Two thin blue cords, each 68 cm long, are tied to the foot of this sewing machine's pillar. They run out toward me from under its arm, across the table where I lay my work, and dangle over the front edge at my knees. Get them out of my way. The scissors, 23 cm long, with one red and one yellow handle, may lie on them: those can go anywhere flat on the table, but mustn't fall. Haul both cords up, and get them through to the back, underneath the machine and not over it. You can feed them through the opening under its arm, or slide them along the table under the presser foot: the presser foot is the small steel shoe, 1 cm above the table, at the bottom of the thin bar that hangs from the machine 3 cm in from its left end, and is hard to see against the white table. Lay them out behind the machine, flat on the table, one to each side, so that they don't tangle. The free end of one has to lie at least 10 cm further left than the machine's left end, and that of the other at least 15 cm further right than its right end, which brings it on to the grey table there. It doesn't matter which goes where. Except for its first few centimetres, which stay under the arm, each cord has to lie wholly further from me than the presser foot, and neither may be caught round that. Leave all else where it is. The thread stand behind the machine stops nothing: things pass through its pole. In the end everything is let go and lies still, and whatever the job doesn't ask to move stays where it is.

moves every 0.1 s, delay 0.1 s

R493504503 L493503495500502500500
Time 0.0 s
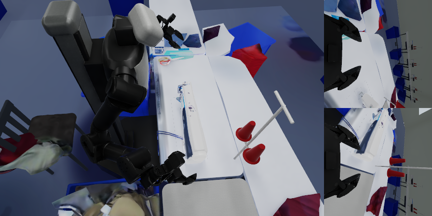C555 R534724322572558539547502412092e421705346 L538724543579557477470502405092e430714505

R487507506 L487506490500503500500
R471516512500502500500 L471514479499506500500
R460522516499503500500e437451518 L460519470499508500500
R450528519500504501500e420415501 L451525467499509501500e445484473
R441535522500502504500 L449525466499510501500e442476477
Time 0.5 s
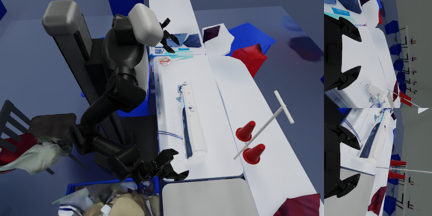C555 R524729327575555536544499410092e408695353 L527729533576556468460502408092e420713497

R441540525501502504500 L446528468500510503500
R446539527501503503500e472433500 L448527466500509502500
R450541530501503504500e483449499 L448526464499509502500e454465478
R454542533501502505500 L447526464499509502500e450455491
R460542535501501505500 L447529463499511503500
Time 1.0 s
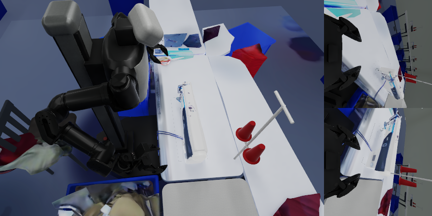C555 R498748341575558532540498409092e388662353 L500741514568557454443503418092e395698485

R465542536500502504500e497490502 L450530461498511502500
R468543537500502504500e499495500 L458531459498510502500e476467499
R467544539501501504500 L461533458499509503500e481471501
R471544537500502503500 L468535455501507503500
R475545534500503503500e503516501 L473537453502504504500
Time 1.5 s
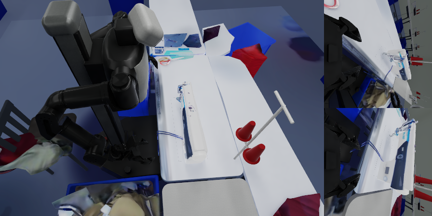C555 R484767356573562529538499408092e387660356 L482755497559559445431502428092e383683483

R480547533500501503494e506521496 L481538450501503504500e492485497
R484549531500500504494 L485540448501503504500e495491500
R491552527499500505479 L487541447502504504500
R496555523499501505481e516536494 L488540446502504504500
R501557520499501505471e521540489 L492539447501503503500e503505500
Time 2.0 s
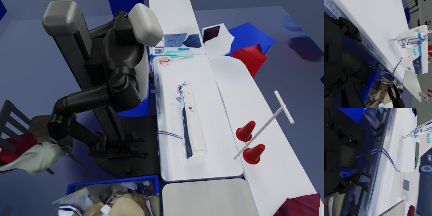C555 R475792370569568526536500407081e391673358 L473776474551567445426501432092e380679480

R503559520499499505479 L493539446501503503500e504508504
R505556519498499505473 L493540445502503503500
R506554516498500505481e529540497 L496538444501502502500
R505539513499500503483e525529491 L501538444499501501484e513521501
R504526509500498502490 L503538445499500501484e516525506
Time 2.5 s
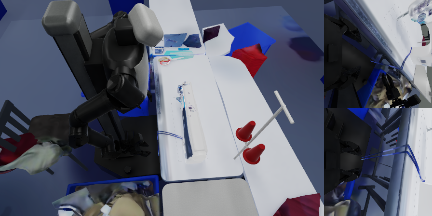C555 R476819378562575523535500406045e402691356 L470796449546571447424501435092e384685477

R501512505500499501494 L504537444499502501475
R502504502 L506536441499501500482
Re506501482 L508535445499500500478e527530495
Re508501477 L507533446498501500485e530530499
R499500502 L504524461499502500486
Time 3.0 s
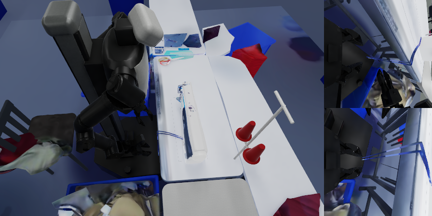C555 R476824379562575523535500406038e407695352 L473815424546571447424500435061e394698475

R499500503 L503516472499501500492
Re505501488 L502507486500500500495e510508504
Re506500486 L501502494e504504507
hold
hold
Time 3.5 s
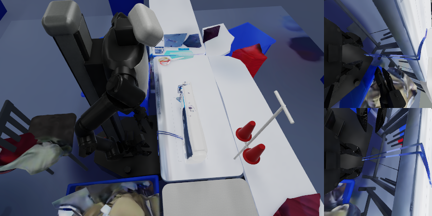C555 R476824380561575524536500407038e409696347 L474820415545571446424500435051e401704476

hold
hold
hold
hold
hold
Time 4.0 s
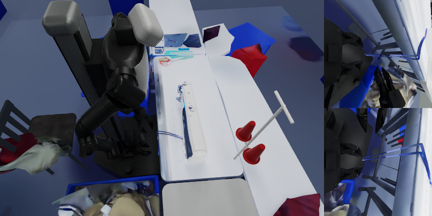C555 R476824380561575524536500407038e409696347 L474820414545571446423500436051e401704476

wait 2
R504505503
R508509505
R518518512500500500490
R524526516500500500490e529526507
R529529518501500500488e537530509
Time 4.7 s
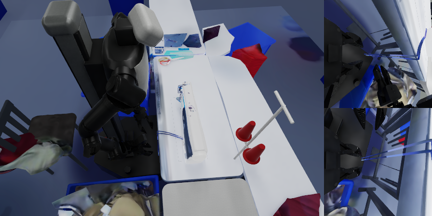C555 R480829382561576523536500407034e414700349 L474820414545571446424500436051e401704476

R529530517500499500492
R525527514500500500495
R522524513
R515518507e531515509
R511512505e525511504
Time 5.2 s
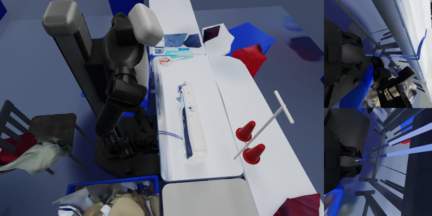C555 R492842388561576523535500406024e430712356 L474820414545571446424500436051e401704476

R504505504500499500476
R501502502500499500476
R499500501500500500483
hold
hold
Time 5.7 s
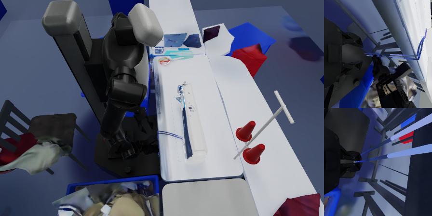C555 R494844388561576523536500407002e435715357 L474820414545571446424500436051e401704476

R499500502
hold
hold
hold
hold
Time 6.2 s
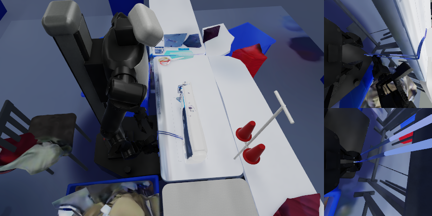C555 R494844389561576523536500407002e435715357 L474820414545571446424500436051e401704476

hold
hold
hold
hold
hold
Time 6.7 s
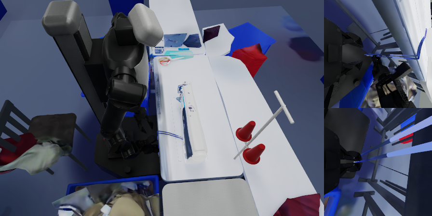C555 R494844389561576523536500407002e435714357 L474820414545571446424500436051e401704476

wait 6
R496494497500500499499
R492488494501500498499
R483475487502499496499 Le503504514
R477465482502499494499 Le505505519
R470458477502500494499 L505504492
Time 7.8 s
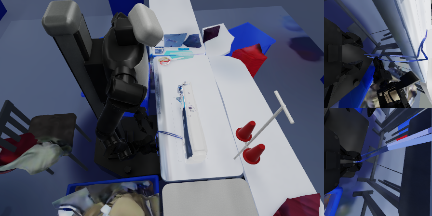C555 R489835385566571525536500407002e427709350 L474820415545571446424500435051e403706477

R468455478503500493499e471471468 L511508485
R474451480503500493499e474469468 L516512479499499500495
R478451485503499494499 L517514478499499500495e530519502
R490444490503499493499 L518515477499499500493e534519504
R496443489502499493499 L517516478500501499495
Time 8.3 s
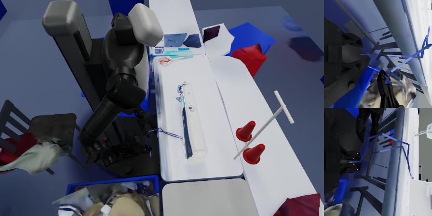C555 R478813377573562528536500407002e415696337 L481825406547570446424500435047e411710476

R501440491503500493499 L515517479500500500494
R502440492503500493499e482461482 L516517479
R502440493503499493499e483461485 L516517482501499501494e542513497
R502440491503500493499 L516516483
R502443492503500493499 L510513488
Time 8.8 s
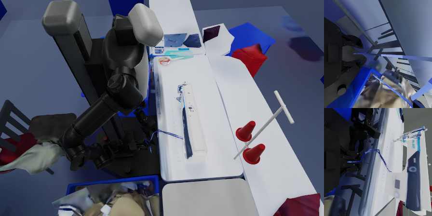C555 R479783373580551531536500407002e406677327 L490831394548569445426498433040e428717472

R502447493502500494499 L505511495
R501462495501500496499 L501507499501501500461
R501474497501499497499e495483497 L499505502501501499462
R501488499e496492501 L497505506502500500470
R501496499 L497505506502500501489
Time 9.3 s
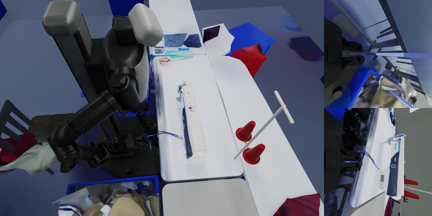C555 R480764370584543533536500407002e404665321 L493834390547568444424499435006e439719471

L499505508
L497507509
L499504507
L499503505
L499503504
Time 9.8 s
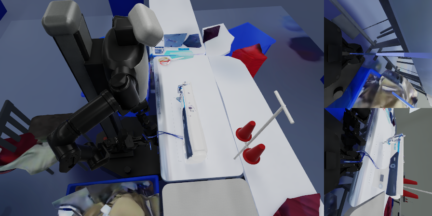C555 R480763370584543533537500407002e404664321 L493834391547569445424500435001e439719472

L499502503
L499502503
L498502502
L498502501
L498502501
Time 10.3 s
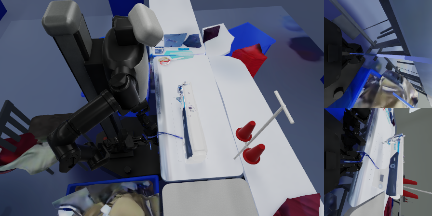C555 R480763370584543533537500407002e404664321 L493834391547569445424500435001e439719472

L499501501
L499501502
L499501502
L499501501
hold
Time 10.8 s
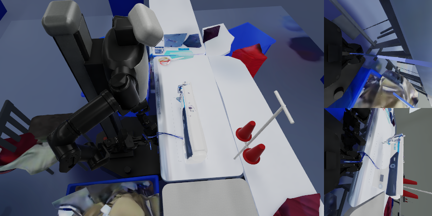C555 R480763370584543533537500407002e404664321 L493834391547569445424500435001e439719472

hold
hold
hold
hold
hold
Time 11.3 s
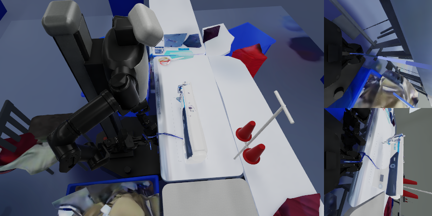C555 R480763370584543533537500407002e404664321 L493834391547569445424500435001e439719472

hold
hold
hold
hold
hold
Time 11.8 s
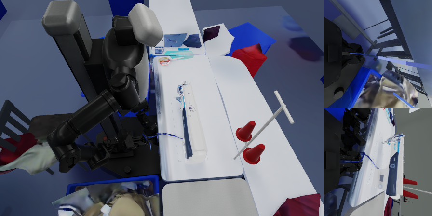C555 R480763370584543533537500407002e404664321 L493834391547569445424500435001e439719472

hold
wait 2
L494494504
L488488508499501499499
L477473514496502497499
L470460517495503496499
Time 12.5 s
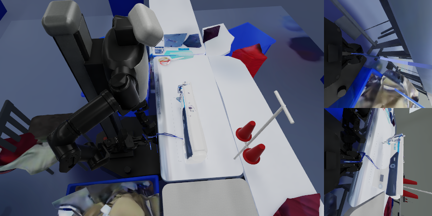C555 R480763370584543533537500407002e404664321 L489832395547569445424500435001e434718479

L465452520495504496499e463485559
L467448521494504496499e468480558
L479444521493506495499
L487441521492507496499
R504500503500501499499 L501437522492506495499
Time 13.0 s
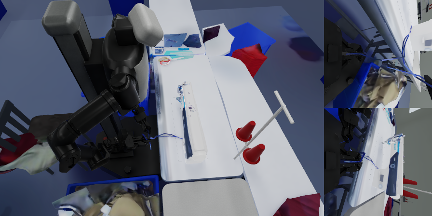C555 R480763370584543533537500407002e404665322 L474806407546560434418499442001e418708508

R507500506 L506436523492506494499
R520500517501503497499 L508435522492507494499
R531499526502505495499 L509435523492507494499e499467542
R538498532503506493499 L514436522491507494499e502467538
R538498532503506493499 L517439522491506495499
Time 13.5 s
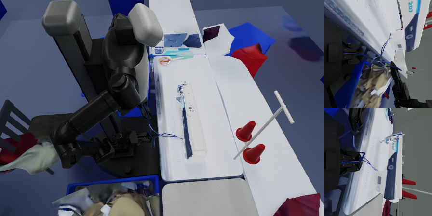C555 R490763379588537529532499405002e402672329 L477776419542547422412499452001e418694530

R538499532503505493499 L526443521494505496499
R538499532502505493499e500532533 L531446519497505497499
R536500530502505494499e504531531 L540448518498504497499
R534500529502506495499 L547450517498504497499
R525500522502504496499 L548452516498504497499e521481517
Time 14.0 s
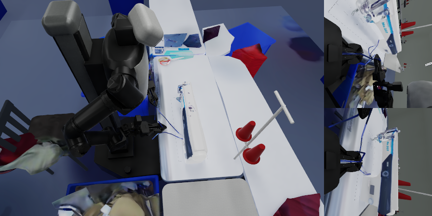C555 R506763393593528523524500403002e402685341 L490754429537541417409498458001e426681544

R517499516502502497499e512517504 L546454515498503496499e519482514
R508501506e512510492 L535465511499502496499
R503501504 L523476507499502497499
R499502501 L511486502
L505492499
